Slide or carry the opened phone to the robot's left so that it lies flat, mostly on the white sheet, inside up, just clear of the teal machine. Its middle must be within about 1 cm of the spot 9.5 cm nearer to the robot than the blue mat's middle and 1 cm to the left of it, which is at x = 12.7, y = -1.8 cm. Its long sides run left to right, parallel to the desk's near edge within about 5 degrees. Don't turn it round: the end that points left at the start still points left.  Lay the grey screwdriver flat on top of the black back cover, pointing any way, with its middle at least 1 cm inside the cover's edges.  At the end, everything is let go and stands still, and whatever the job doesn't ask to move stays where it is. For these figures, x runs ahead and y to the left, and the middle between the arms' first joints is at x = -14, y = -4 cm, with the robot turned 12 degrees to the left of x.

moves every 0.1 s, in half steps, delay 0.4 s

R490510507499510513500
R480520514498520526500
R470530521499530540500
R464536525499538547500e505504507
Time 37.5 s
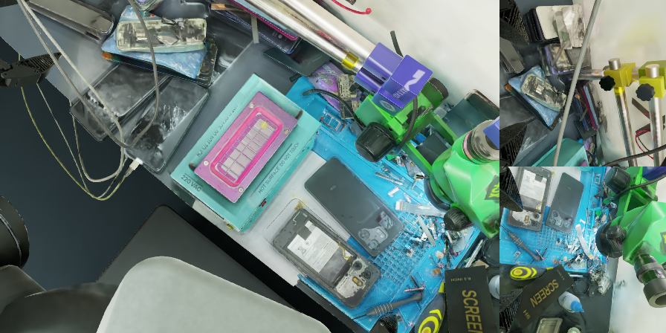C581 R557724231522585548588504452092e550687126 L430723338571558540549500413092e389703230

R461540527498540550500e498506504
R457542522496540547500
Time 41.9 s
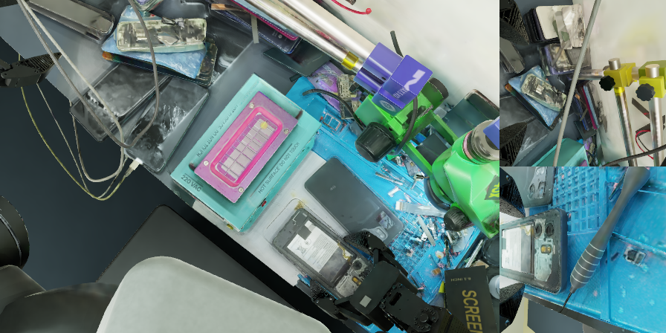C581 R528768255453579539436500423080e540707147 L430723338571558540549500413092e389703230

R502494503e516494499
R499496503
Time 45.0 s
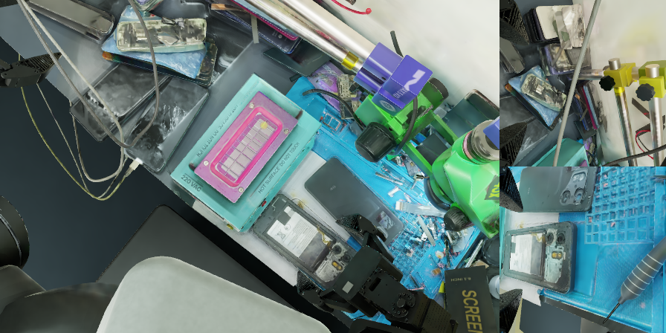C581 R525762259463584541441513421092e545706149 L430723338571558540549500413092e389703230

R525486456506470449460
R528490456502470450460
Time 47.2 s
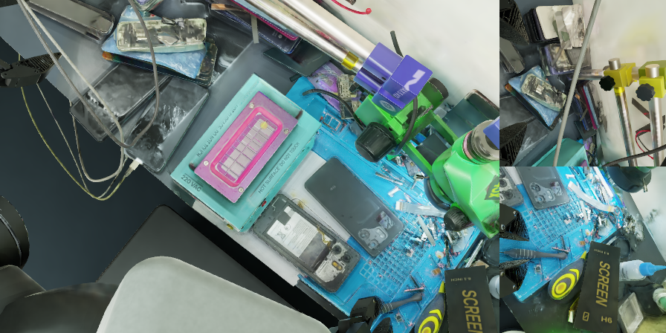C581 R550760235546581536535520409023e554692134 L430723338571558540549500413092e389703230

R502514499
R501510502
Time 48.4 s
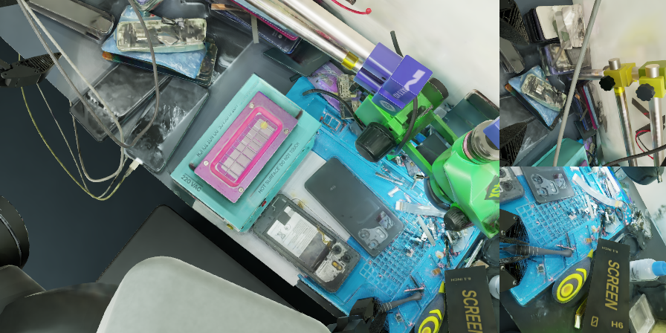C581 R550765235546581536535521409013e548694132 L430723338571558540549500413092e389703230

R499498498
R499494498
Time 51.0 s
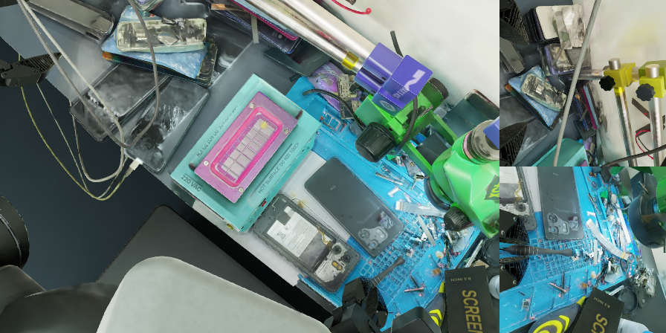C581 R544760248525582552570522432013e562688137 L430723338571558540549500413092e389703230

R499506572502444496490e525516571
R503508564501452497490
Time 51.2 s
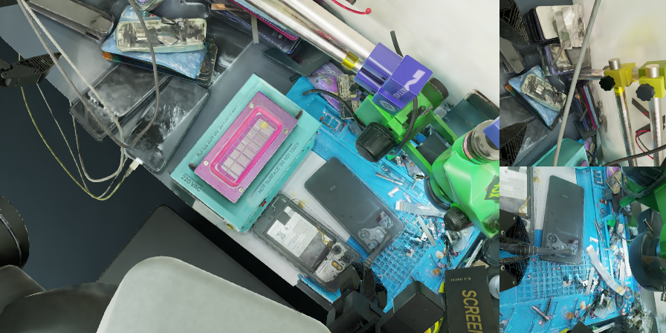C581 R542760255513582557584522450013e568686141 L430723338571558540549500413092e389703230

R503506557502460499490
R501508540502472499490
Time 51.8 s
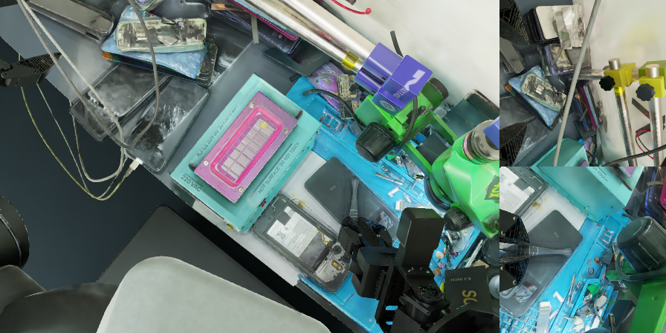C581 R540762272483581556598521500013e575688160 L430723338571558540549500413092e389703230

R499510498
R499508498498500501514
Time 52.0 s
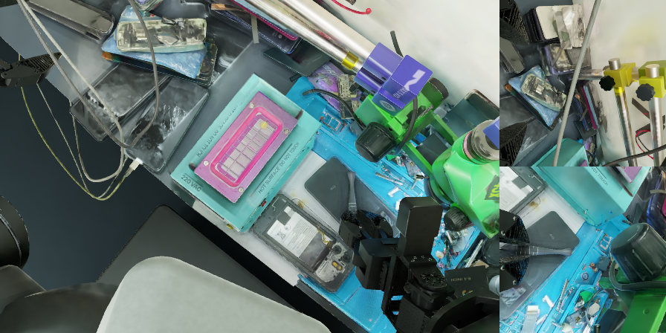C581 R540763274481581555598520504013e576689162 L430723338571558540549500413092e389703230

R498508497498500501510
R498506497500500500508
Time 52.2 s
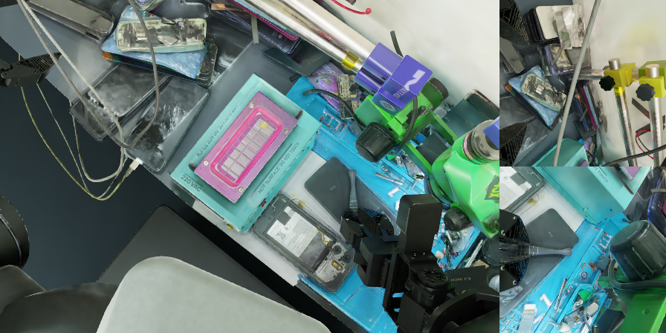C581 R540764274481581555598520504013e575689163 L430723338571558540549500413092e389703230

R501504497
R499504496
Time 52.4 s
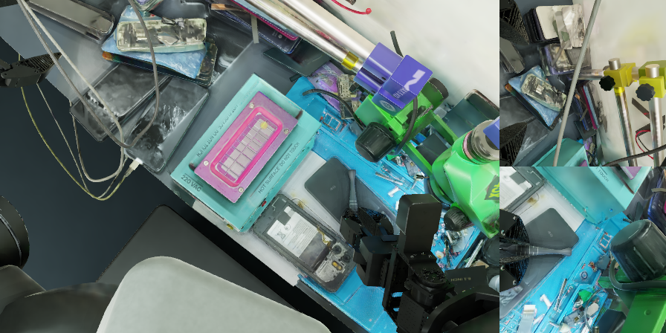C581 R540764274481581555598520504014e575689163 L430723338571558540549500413092e389703230

R499504496
R498504497
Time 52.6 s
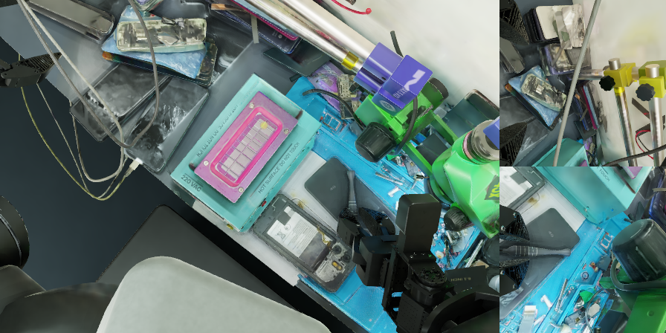C581 R540764274481581555598520504022e575689163 L430723338571558540549500413092e389703230

R499502498
R502502499
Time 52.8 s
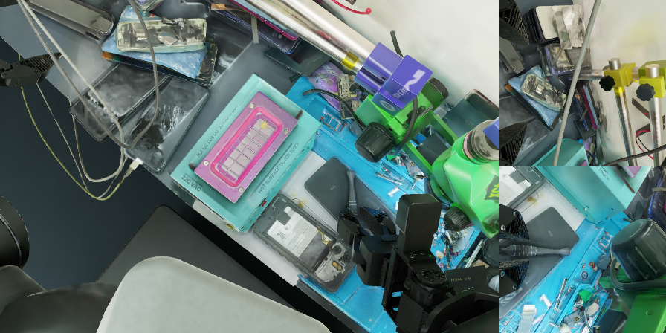C581 R540765274481581555598520504022e575689163 L430723338571558540549500413092e389703230

R502500499
R501488497
R499476496
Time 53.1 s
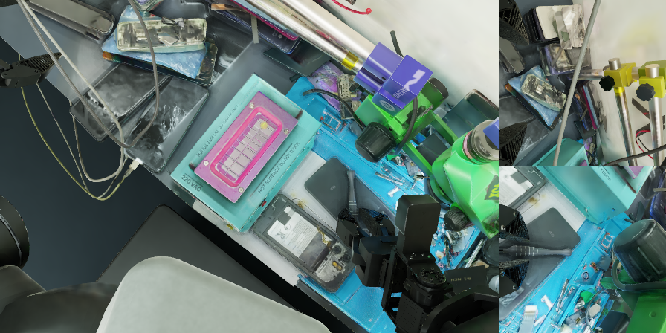C581 R540765274481581555598520504022e575689163 L430723338571558540549500413092e389703230

R502458489
R505444479
R507442471
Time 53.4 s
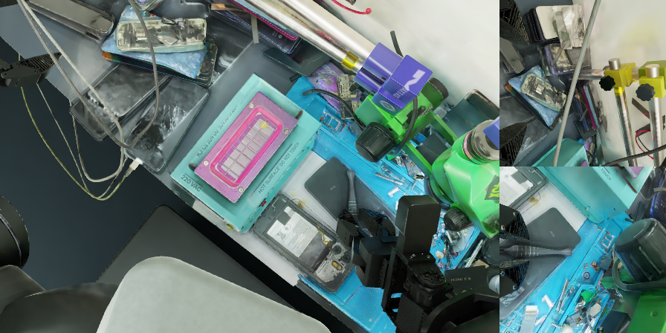C581 R540764273481581555598520504022e575689162 L430723338571558540549500413092e389703230

R505446465
R503462473
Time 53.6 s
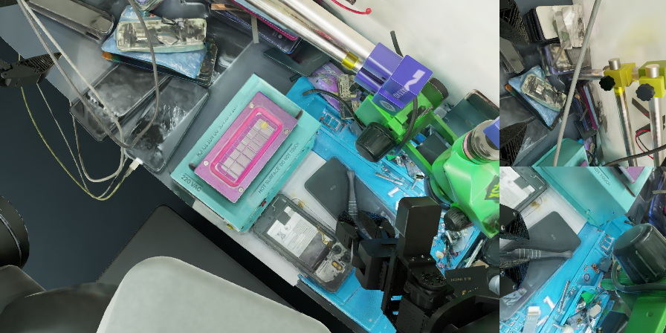C581 R539761271481581555598521504022e576687161 L430723338571558540549500413092e389703230

R503474483
R502488492
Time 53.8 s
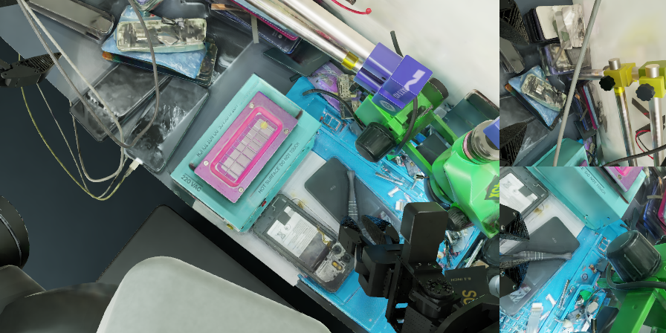C581 R540755269481581555598520504022e578684158 L430723338571558540549500413092e389703230

R502496499
hold
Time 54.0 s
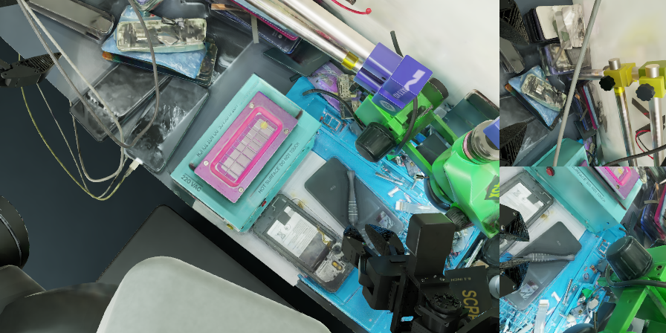C581 R540751265481581555598520504022e579681155 L430723338571558540549500413092e389703230

hold
hold
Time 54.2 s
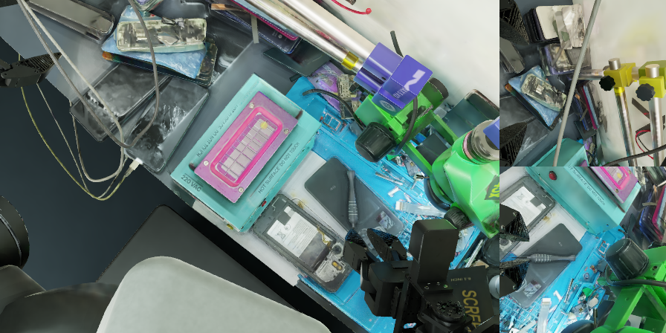C581 R540749264481581555598520504022e580679154 L430723338571558540549500413092e389703230

hold
hold
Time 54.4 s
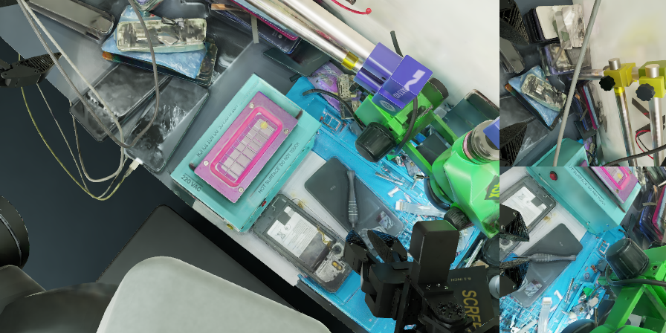C581 R540750264481581555598520504022e580679154 L430723338571558540549500413092e389703230

hold
hold
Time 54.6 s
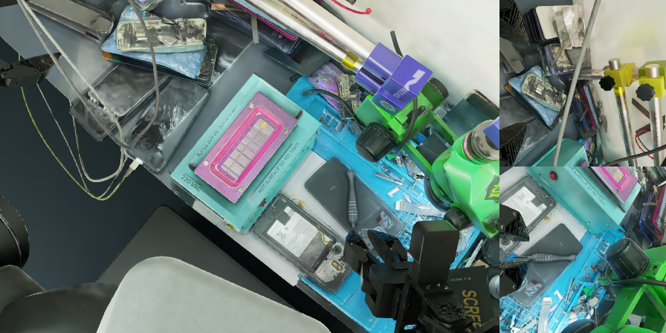C581 R540750264481581555598520504022e580679154 L430723338571558540549500413092e389703230

hold
hold
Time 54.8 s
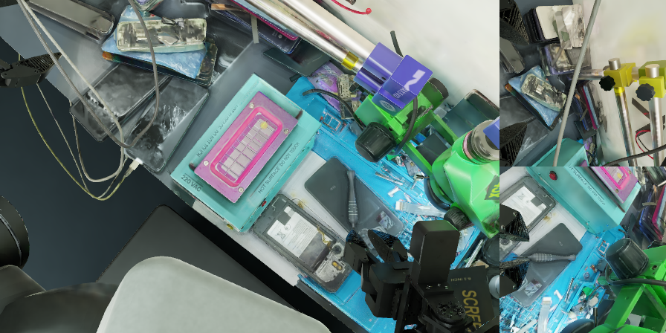C581 R540749264481581555598520504022e580679154 L430723338571558540549500413092e389703230

hold
hold
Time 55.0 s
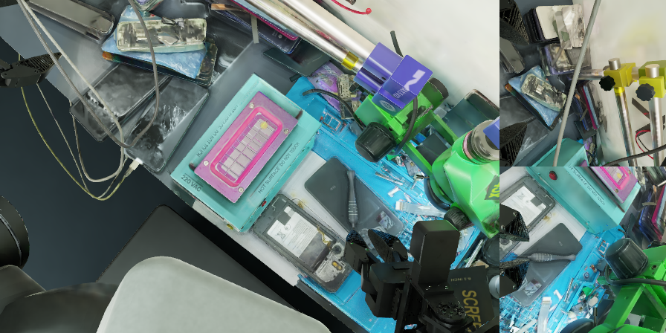C581 R540749264481581555598520504022e580679154 L430723338571558540549500413092e389703230

hold
hold
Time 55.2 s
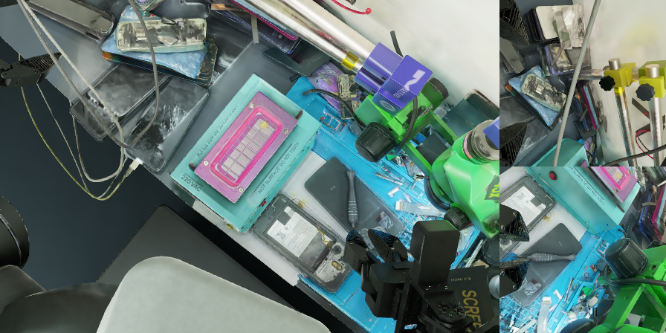C581 R540749264481581555598520504022e580679154 L430723338571558540549500413092e389703230

hold
hold
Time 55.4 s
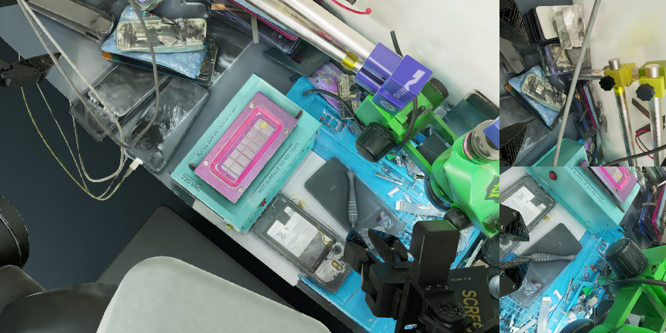C581 R540749264481581555598520504022e580679154 L430723338571558540549500413092e389703230

done
